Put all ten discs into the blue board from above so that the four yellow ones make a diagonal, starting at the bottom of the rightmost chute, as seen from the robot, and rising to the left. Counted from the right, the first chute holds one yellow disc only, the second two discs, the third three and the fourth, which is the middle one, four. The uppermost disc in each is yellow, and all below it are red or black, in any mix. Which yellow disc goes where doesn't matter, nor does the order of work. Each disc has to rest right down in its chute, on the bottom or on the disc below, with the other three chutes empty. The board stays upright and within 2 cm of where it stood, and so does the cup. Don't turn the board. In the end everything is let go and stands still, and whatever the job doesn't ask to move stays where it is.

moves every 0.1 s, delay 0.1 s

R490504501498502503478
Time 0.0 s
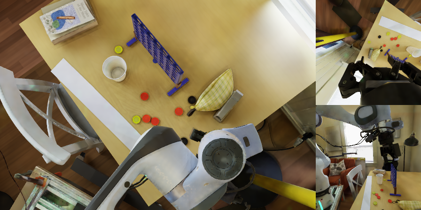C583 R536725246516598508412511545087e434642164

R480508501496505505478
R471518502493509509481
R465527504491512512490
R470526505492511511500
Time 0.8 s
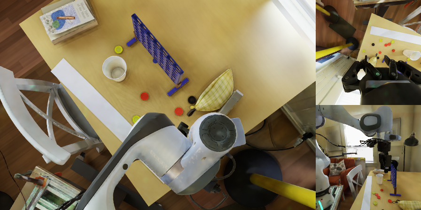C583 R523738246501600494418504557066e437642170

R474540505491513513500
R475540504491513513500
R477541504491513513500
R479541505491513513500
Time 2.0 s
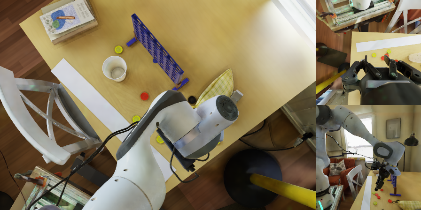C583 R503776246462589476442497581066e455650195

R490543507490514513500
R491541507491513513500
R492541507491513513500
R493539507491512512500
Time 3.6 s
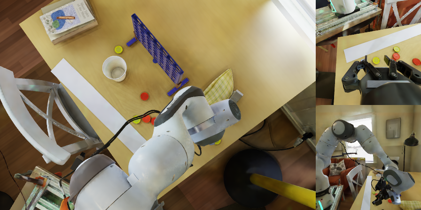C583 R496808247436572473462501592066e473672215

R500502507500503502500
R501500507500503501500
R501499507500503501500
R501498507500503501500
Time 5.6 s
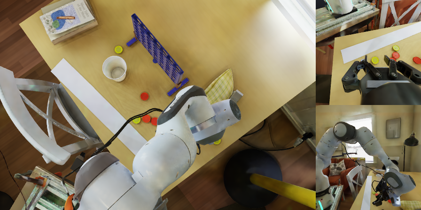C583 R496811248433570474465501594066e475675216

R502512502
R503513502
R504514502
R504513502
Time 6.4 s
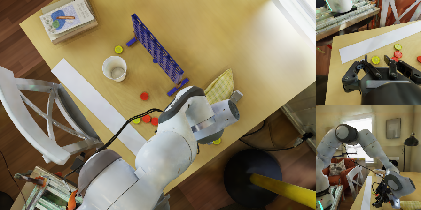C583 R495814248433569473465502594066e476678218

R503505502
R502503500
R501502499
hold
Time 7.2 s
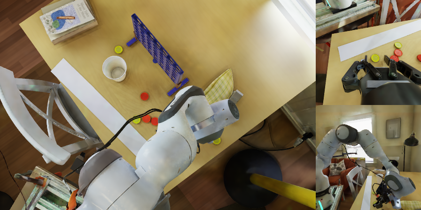C583 R496816249434571474464501593066e477678218

hold
R499499499500500500460
R499499499500500500460
R499499499500500500460
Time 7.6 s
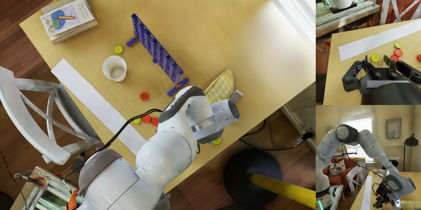C583 R496816249434571474464501593058e477678218

R499499499500500500464
R500499499500500500473
R500499500500500500482
R500499500500500499487
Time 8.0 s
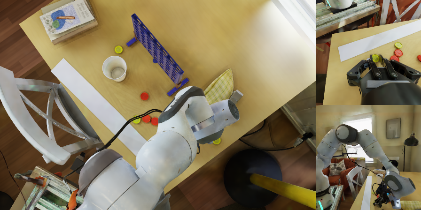C583 R496816249434570474464501593030e477678218

R500499500500500499487
R500490501500500499487
R500482502
R500469505503500495490
R500457508505499492490
R499447513508497485490
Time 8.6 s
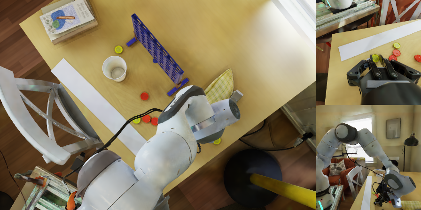C583 R497813250435572475464500593030e475676217

R498442517510496480490
R497440519511495477490
R495440518510495475490
R496443518511496475490
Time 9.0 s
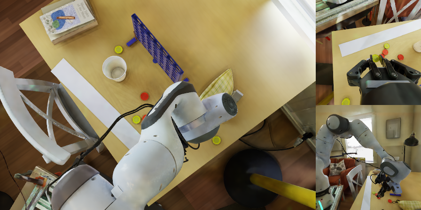C583 R499799258450585483460495592030e465663209

R497446519511496475490
R499448521511496475490
R500450523511497475490
R501452526512497476490
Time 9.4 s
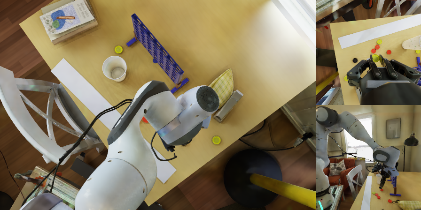C583 R500784267473596492454494589030e453651198

R501453528512497476490
R501454530512496476490
R502455532512496476490
R502457534513496476490
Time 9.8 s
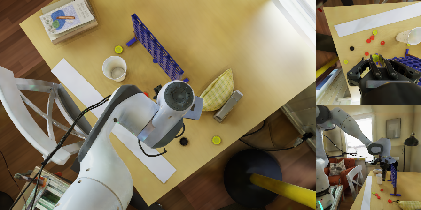C583 R502770277497600505449494586030e444646189

R503459535513497477490
R505461537513497477490
R507463539513497477490
R508469537512497479490
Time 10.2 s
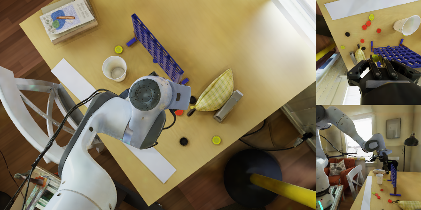C583 R504758289521596519443496582030e440644184

R508476533510498483490
R508482527508498486490
R507489518505499491490
R509493516504500492490
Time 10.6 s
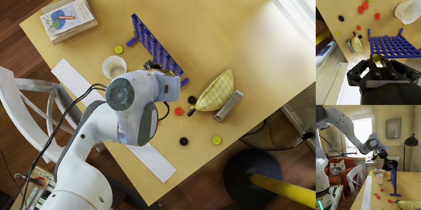C583 R506750299537588530440498580030e439644183

R511496516504500493490
R512498517503500494490
R513500517503500495490
R512500516502501495490
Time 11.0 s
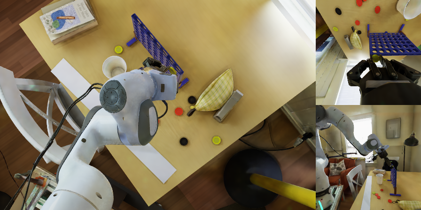C583 R507749301541585533438499579030e440644184

R513502516502501496490
R513503516501501497490
R514504516501501497490
R513503514
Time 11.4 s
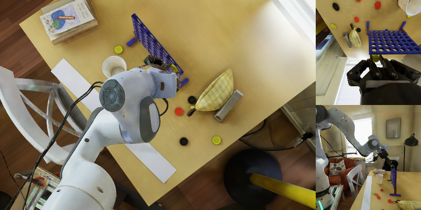C583 R509749303544583535438500579030e441644185

R512502512
R510502510
R509501509
R509500508
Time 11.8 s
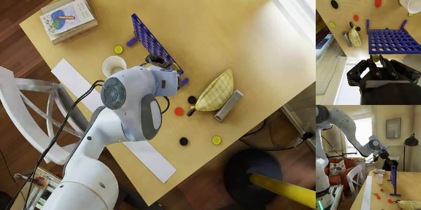C583 R510750305544583535438500579030e442645187

R509500508
R508501507
R505501505
R503501503
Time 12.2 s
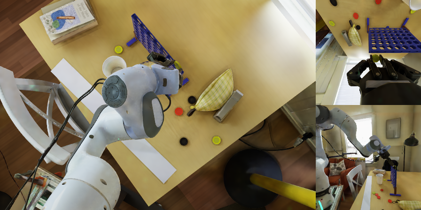C583 R511749306546582535439500579030e442645188

hold
hold
R499499498
R499499498
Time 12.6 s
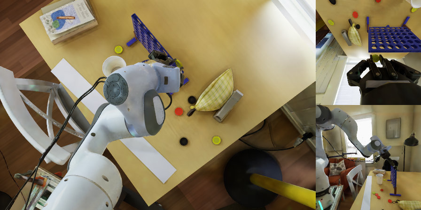C583 R512750307546582535439500579030e443646189

R499499498
R499499498
R499499498
R499499498
R499499498
R499499498
R498503497
R498506496
R497509496
R498509497
R499508498
R500508500
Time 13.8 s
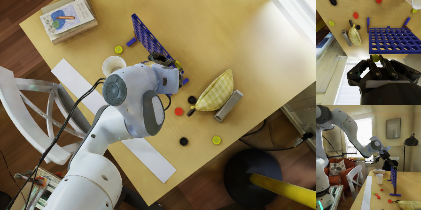C583 R512751306546582534439501579030e443646190

R500509500
R501510501
R501512501
R501510502
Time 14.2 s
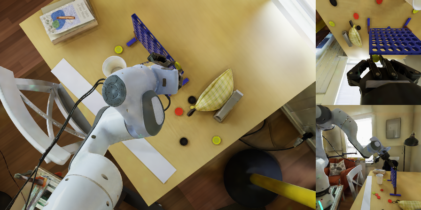C583 R512752306547582534439501579030e443646190

R501508502
R501506502
R501505502
R501505502
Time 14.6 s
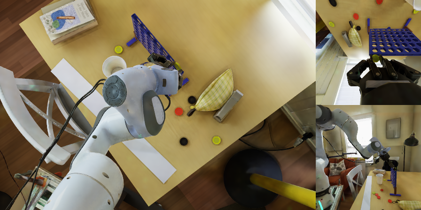C583 R511753306546582534439501579030e444646190

R501505501
R501505501
R500502501
hold
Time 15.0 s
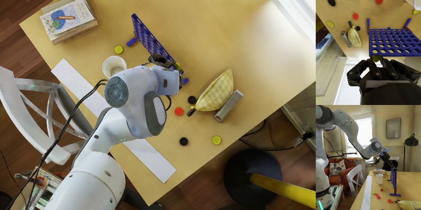C583 R512755306546582535439501579030e444646191

R500498501
R500498501
R500498501
hold
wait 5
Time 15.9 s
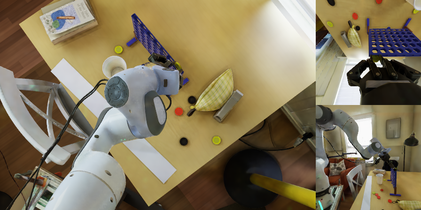C583 R512755307546582535439500579030e444646191

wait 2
R500500499500501500517
R500500499500501500517
R500501499500500500517
R500501499500500500509
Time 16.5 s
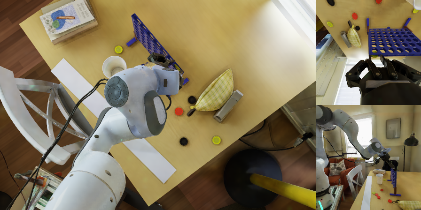C583 R512754307546582535439500579043e444646191

R495498491497500503519
R491496484495501507519
R489502469490501513519
R488507456486501517512
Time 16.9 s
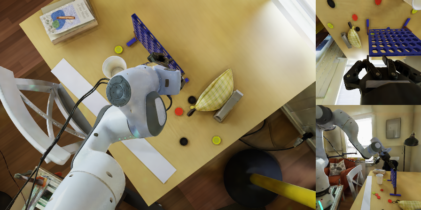C583 R512755306543584533440499580058e444646191

R488507461488499514500
R490513459488498515500
R492519457488499516500
R495520459489499516500
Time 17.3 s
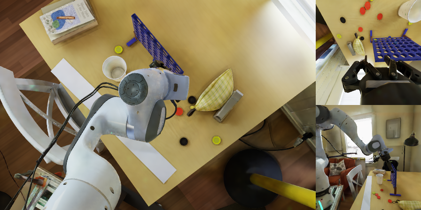C583 R510757296531592523442500582066e442645188

R498523459489499517500
R500526458488499518500
R500524464489499517500
R502527467489499518500
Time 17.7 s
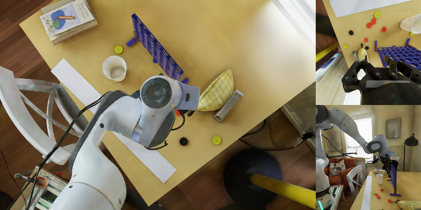C583 R511764284517598511443500583066e443645188

R504530469489499519500
R504528475490499517500
R506531475490500518500
R506533475489500520500
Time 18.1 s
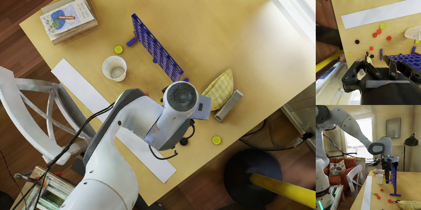C583 R512772273502600500445501583066e447647190

R505530479490500518500
R507532479490500519500
R506535479490500520500
R504531483492500519500
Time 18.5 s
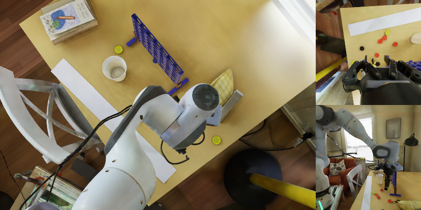C583 R514780263487598489446502584066e454651197

R506534483491500520500
R506536482491501521500
R505533486492501519500
R506536486492501520500
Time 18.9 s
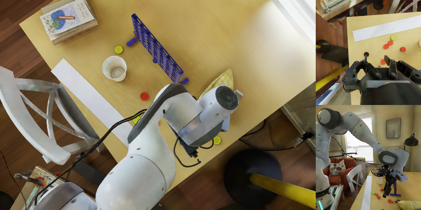C583 R516789255471593478447503585066e462657204

R505539487491501521500
R504534490493501520500
R504536493493502520500
R503534495494502518500
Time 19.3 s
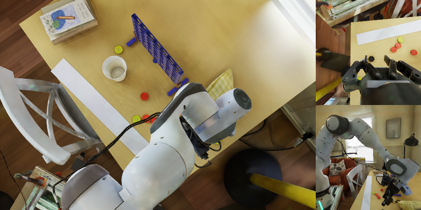C583 R517799248457585468447505585066e472668211

R503531498495502517500
R501523502498501514500
R500520505499501512500
R498516506501502510500
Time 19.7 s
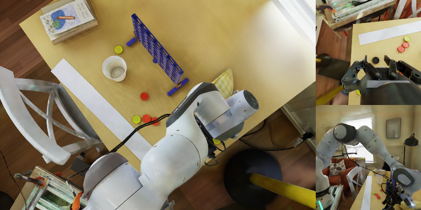C583 R519808244448577462448506585066e479679216

R497514507501502509500
R496512506502502509500
R496510506502502509500
R496509507503502508500
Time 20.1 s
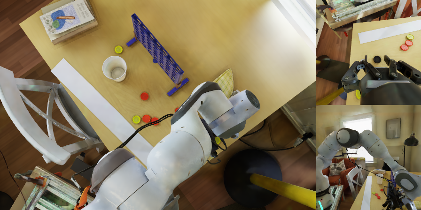C583 R519812244445573460448507585066e482685218

R496509507503502507500
R495510508504502506500
R494508508504502506500
R494505508504502506500
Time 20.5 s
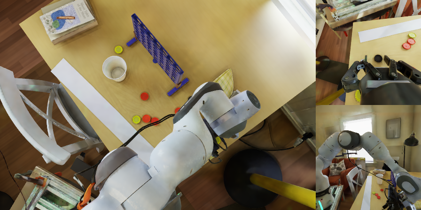C583 R520815243444572460448507585066e483688219

R494503508504501506500
R494502508505501506500
R494501508505502506500
R493500507504502506500
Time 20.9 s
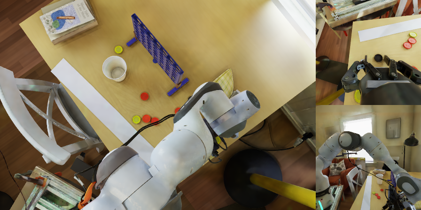C583 R520816244444572460448506585066e484689219

R495500506503502505500
R497500504502501503500
R498501503
R498500502
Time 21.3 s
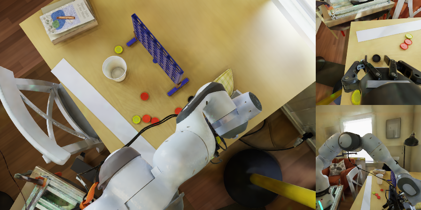C583 R519816245440571463449502586066e485690218

hold
hold
hold
hold
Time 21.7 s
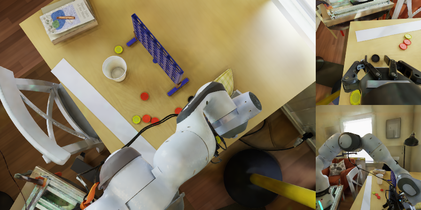C583 R518816246440571463449501586066e485690218

hold
R500499499500500500460
R500499499500500500460
R500499499500500500460
R500499499500500500464
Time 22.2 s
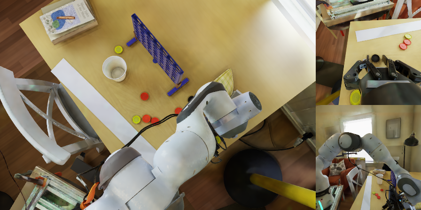C583 R518816246440571463449501586049e485690218

R500500499500500500473
R500500499500500499482
R500500499500500499487
R500500499500500499487
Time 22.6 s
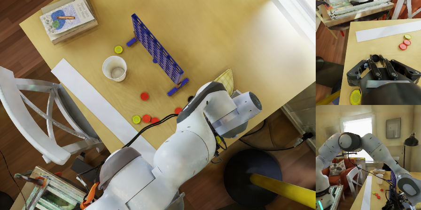C583 R518816246439570463449501586031e485690218

R500492500500500499487
R499483501
R497469506503500495490
R495456510505499492490
R490446517509499486490
R487443523512499481490
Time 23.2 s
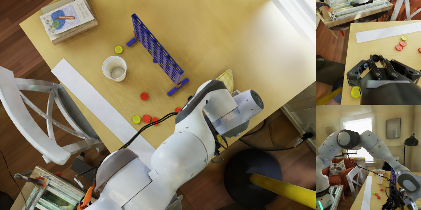C583 R519810248442573465448500586031e482684217

R482443526514499477490
R479445526515499476490
R477448525515499476490
R478451525515499476490
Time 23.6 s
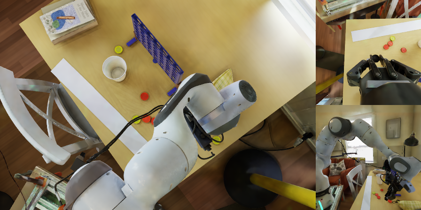C583 R517794259458588476446498584031e470667211

R479453525515499475490
R481455526515499475490
R481456529515498475490
R481457531515498475490
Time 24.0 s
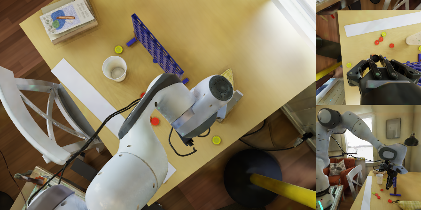C583 R513780271479597490445497583031e457654202

R482458534515498475490
R482458536516498475490
R483460538516498476490
R484460539516498476490
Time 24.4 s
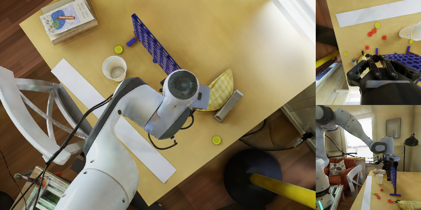C583 R509768283503600504443498582031e447647193

R485462542516498477490
R486464544517498477490
R488470542516498479490
R490476537514498482490
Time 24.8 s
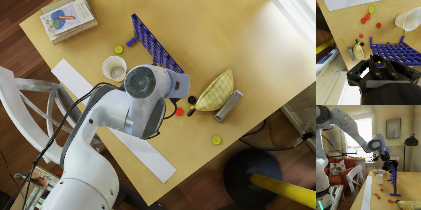C583 R506757296526594519441500581031e442645188

R492482531511498486490
R494488521508498491490
R497492519507498493490
R499494519506498494490
